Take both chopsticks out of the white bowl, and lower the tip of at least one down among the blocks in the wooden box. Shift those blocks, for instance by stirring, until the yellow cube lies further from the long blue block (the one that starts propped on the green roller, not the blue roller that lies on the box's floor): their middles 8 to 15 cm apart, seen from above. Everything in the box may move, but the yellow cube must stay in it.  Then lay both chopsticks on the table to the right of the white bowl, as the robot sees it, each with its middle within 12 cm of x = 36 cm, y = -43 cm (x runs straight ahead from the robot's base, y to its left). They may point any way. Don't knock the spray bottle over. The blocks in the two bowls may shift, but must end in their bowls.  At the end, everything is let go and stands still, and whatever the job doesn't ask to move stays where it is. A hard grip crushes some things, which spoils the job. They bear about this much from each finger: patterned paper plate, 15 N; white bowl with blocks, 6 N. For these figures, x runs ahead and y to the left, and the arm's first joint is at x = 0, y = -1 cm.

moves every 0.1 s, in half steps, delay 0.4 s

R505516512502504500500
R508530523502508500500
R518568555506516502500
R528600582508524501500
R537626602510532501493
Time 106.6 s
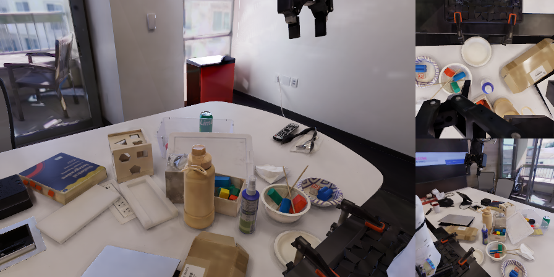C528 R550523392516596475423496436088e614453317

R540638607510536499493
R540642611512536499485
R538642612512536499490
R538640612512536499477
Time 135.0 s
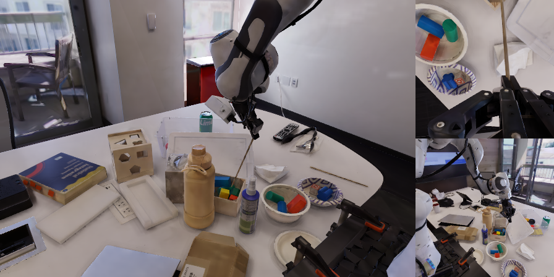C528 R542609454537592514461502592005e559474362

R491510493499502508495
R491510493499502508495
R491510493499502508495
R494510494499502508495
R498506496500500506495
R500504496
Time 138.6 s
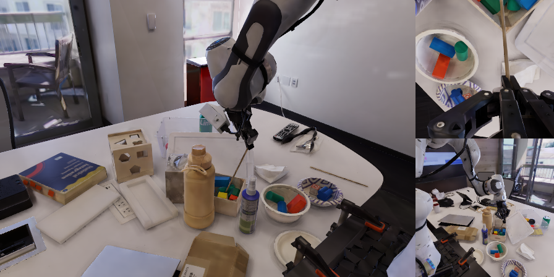C528 R537613445534593513463501593005e558473360

R501488488
R502488494
R504488496
R504488496
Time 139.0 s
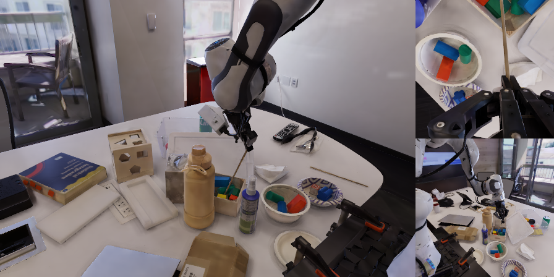C528 R536613442533593512463501593005e558472359

R504488496
R504490496
R504492498
R504494500
R504498502
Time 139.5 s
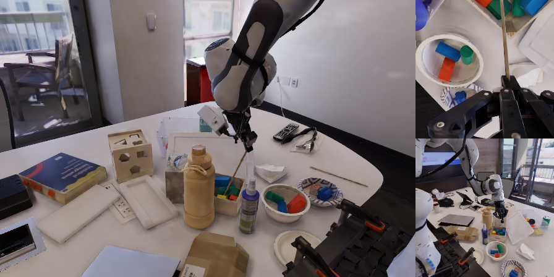C528 R536613442533593513463501593005e558472358

hold
hold
hold
hold
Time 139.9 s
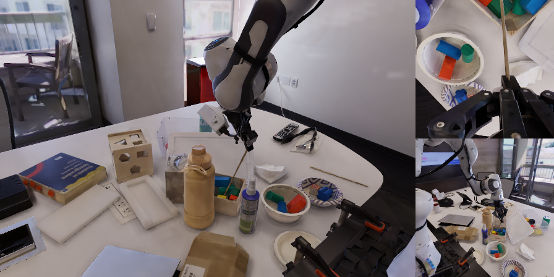C528 R536612441534593514462500593005e559471357

hold
R504482504
R511464507
R530422520494492500495
R548386529488486501495
R561390540474466502495
R566410549462450503495
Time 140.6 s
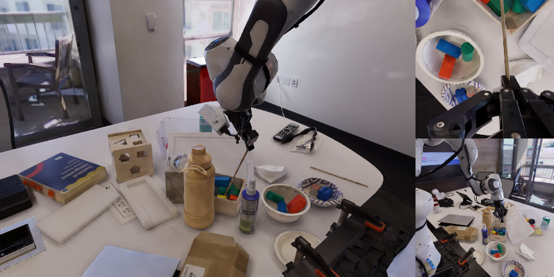C528 R537611442534593514462500593005e560470357

R564446557456440503495
R557476560452436503495
R550508556450434504495
R548528553448432504495
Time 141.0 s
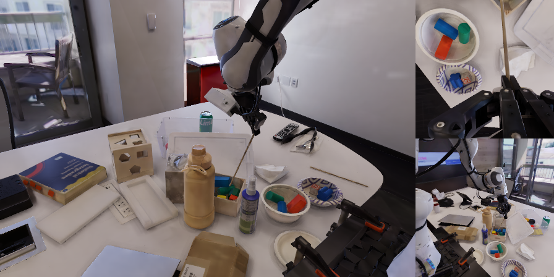C528 R542599447533594513454504589005e567466356

R554552552448430502495
R558568554448430502495
R564584551448432504495
R568594549448432504495
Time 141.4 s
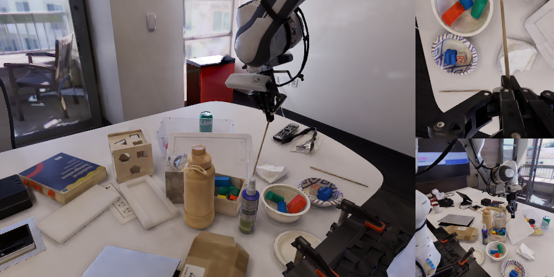C528 R554593456529596504429519568005e574464361

R572602547448432504495
R572608547448432506495
R572612547446432506495
R572612547446432508495
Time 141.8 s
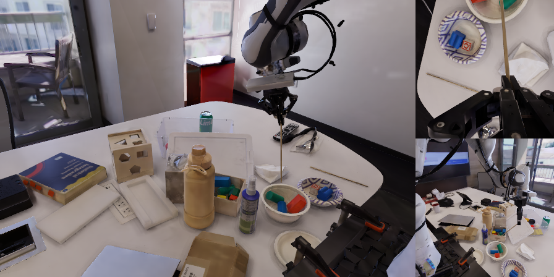C528 R567602462531595490410532529005e574472373

R572614549448432506495
R572614549448432506495
R570614551448432506495
R568614551448432506495
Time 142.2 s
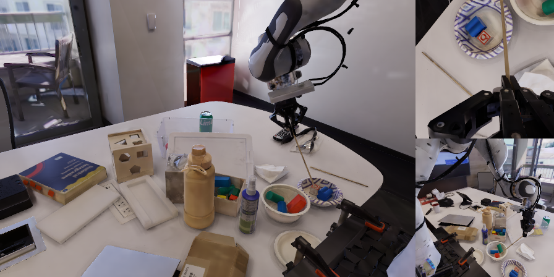C528 R579614467535592481406534494005e574481384

R568616551448432506495
R568618551448434506495
R564618549450436506495
R560618550452438507495
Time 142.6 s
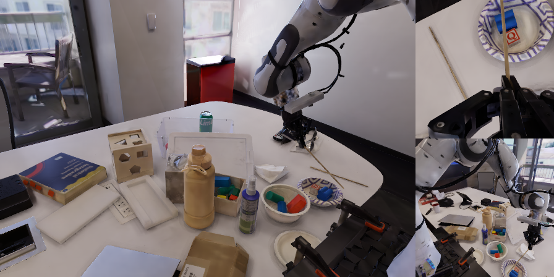C528 R593630473543586472417526451005e577498397

R541612539462456507495
R524608528472472506495
R509590517482486505495
R501574512488492505495
